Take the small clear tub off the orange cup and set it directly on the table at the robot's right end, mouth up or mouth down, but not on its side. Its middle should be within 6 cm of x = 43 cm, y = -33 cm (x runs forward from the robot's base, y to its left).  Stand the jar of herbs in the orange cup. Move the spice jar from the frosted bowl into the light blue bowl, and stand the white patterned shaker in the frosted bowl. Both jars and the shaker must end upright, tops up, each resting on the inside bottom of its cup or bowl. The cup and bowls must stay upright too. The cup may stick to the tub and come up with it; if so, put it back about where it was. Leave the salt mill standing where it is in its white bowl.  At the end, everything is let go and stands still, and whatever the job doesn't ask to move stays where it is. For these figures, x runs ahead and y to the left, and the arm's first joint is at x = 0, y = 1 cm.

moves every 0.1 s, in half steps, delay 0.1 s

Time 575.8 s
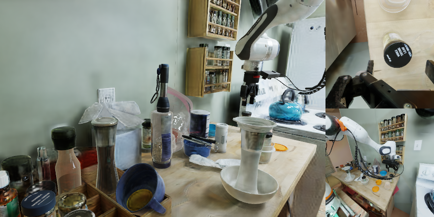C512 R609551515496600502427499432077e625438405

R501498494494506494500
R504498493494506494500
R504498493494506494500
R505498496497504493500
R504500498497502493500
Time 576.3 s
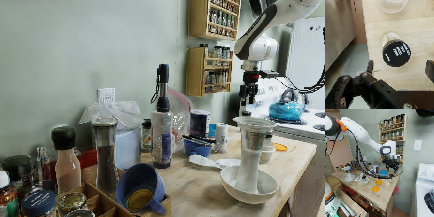C512 R609551515498600500426498433077e624438405

R504500498
hold
R504500500
R504500500
hold
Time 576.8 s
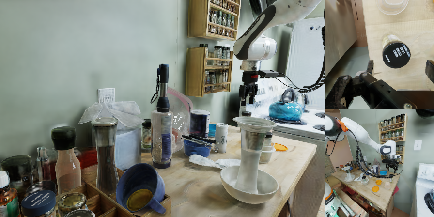C512 R609551514500600499425499433077e624439405

hold
hold
hold
R500530500
R500560500
R499586502
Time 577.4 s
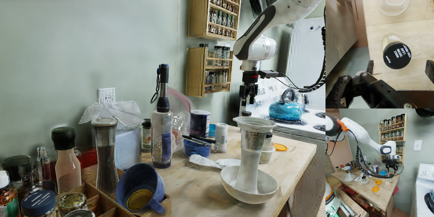C512 R610552514500600499425500433077e623439406

R497590505
R492584505504500505500
R489558503505500508500
R489536503505500508500
R490514501505498510460
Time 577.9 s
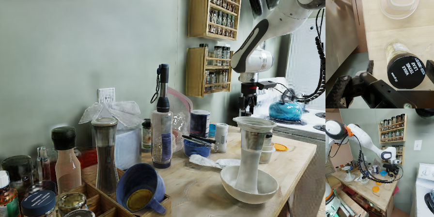C512 R611566514504600498425501434077e620444411

R488502500505498510460
R488498500505498510460
R489498498504498509460
R489498498504498509460
R489500498504498509460
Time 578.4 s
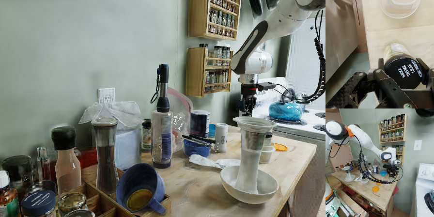C512 R611566515504600498425501434049e620445411

R490478496504498509460
R489458495504498509460
R488434481504498509490
R488416467504498509490
R488418436500498507490
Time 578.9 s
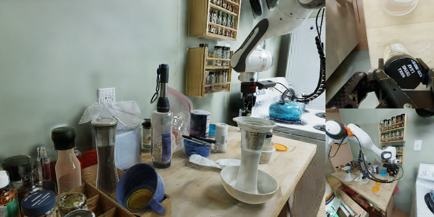C512 R609561515502600500425501434049e621442409

R489426408
R493446409
R494466395
R496480389
R496488389
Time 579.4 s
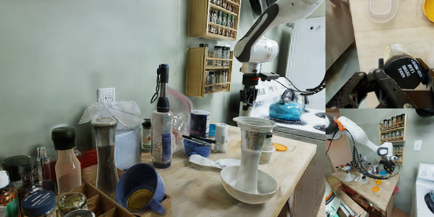C512 R607553503500600498426499432049e625434399

R494492388
R493494390506502501490
R494494395506502501490
R497492418505502503490
R498490431505502503490
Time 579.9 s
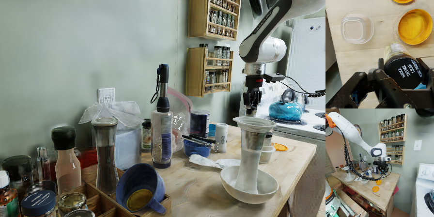C512 R605555487501600497426499433049e629429390

R499490441507502504490
R499492445508502503490
R497492449506502501490
R495492455505502503490
R495490462505502503490
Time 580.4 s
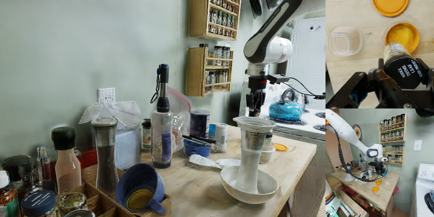C512 R605555479501600497426499433049e633426385

R497490467505502503490
R496492469506502501490
R496492469506502501490
R495492471506500501490
R495490478505500503490
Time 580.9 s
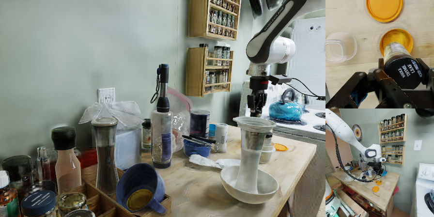C512 R604555475501600497426499433049e634425382

R496490483505500503490
R496488488507502504490
R497490489505502503490
R497490489505502503490
R497490489
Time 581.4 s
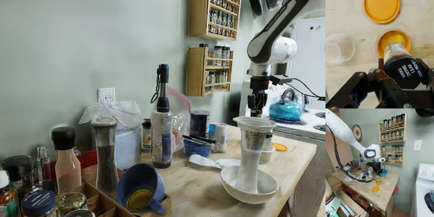C512 R604555474500600498426499433049e635425381

R498492492
R500496496
hold
hold
R502502504
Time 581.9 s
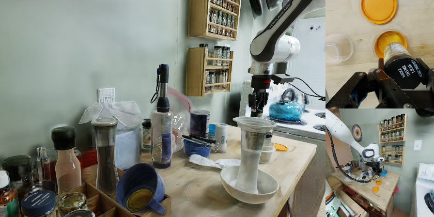C512 R604554472499600500425499433049e637424379

R502502504
R501502506
R501502506
R501502506
R500502504
R500502504
R500502504
R498532503
R497562501
R496564500
R495558497
R495542497
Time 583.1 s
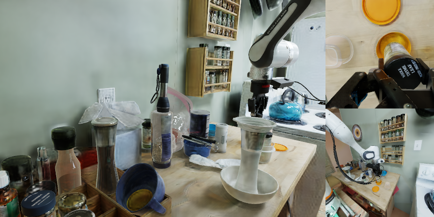C512 R604560473501600500425501433049e635425382

R495528497
R495520497
R495518497
R493518496
R494518494
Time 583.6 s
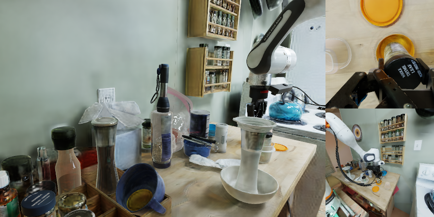C512 R604565473502600500425501434049e632427385

R496518495
R496512495500498504528
R496508495500496504528
R496506495500496504528
R497506493500498504520
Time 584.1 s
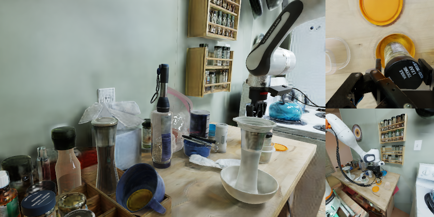C512 R604566473501600500425501434061e631427385

R500466493498498503511
R500426493
R498398485499488509500
R498384473500480512500
R498402454499470516500
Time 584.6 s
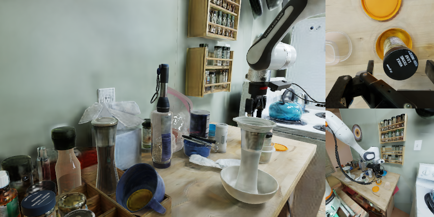C512 R602556474499600502427501432077e635425381

R498426435500460519500
R497458418502454520500
R493480404502450523500
R487494400501450524500
R479500400504450528500
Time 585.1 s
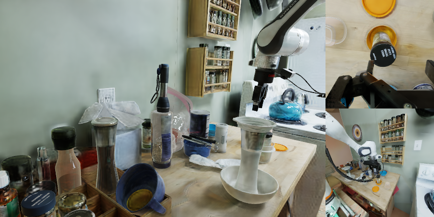C512 R601546465490599503447497415077e646422369

R476502403504450531500
R473504406504450531500
R473504406504450531500
R472504408504450531500
R471504407506450532500
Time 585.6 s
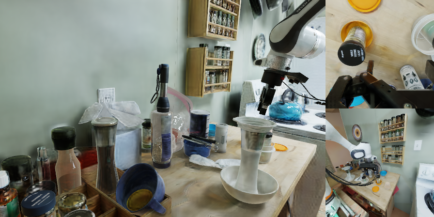C512 R598547453478598501472495404077e655422361

R470504408506450532500
R474502428505464526500
R475502433503468525500
R475502438503468525500
R476504440501468524500
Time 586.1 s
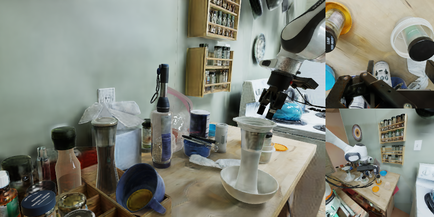C512 R595548441467594497498496400077e665424356

R478504451502476520500
R478502456500480519500
R479502459500482519500
R480502460500482519500
R482502461500484519500
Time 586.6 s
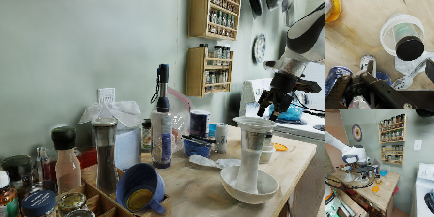C512 R594549436463593494511498401077e670426354

R482502461501484517500
R479502461501484517500
R480502464499484516500
R481502470498488515500
R484500476499492513500
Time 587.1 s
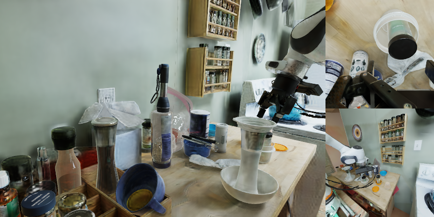C512 R593549433460591492518500402077e673427353

R485500479497494512500
R485500482498496511500
R485500482498496511500
R489500484496498510500
R492500490499498506500
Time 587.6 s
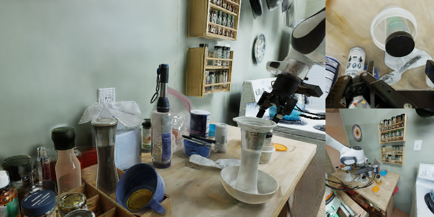C512 R592549431457590491520500402077e675428353

R496500495
hold
hold
hold
hold
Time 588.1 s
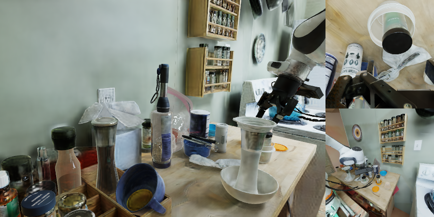C512 R591549430455589490521500402077e676428354

R500530504
R499560506
R499588506
R503594507
R507590507498500492500
R510564511501498491500
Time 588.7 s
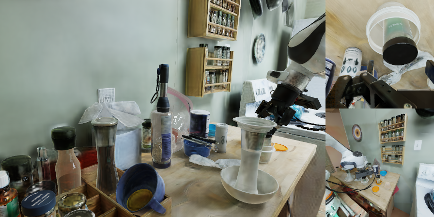C512 R589560429452587490520500402077e673427364

R510542514501498491500
R509520515503498492460
R506506518501500494460
R505500519502500497460
R504500517502500497460
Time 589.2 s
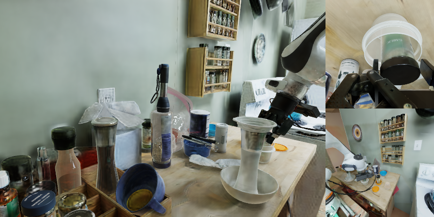C512 R590565428454588490520500402058e669426370

R504500517502500497460
R503500514502500497460
R503476514502500497460
R503450514502500497460
R504420512
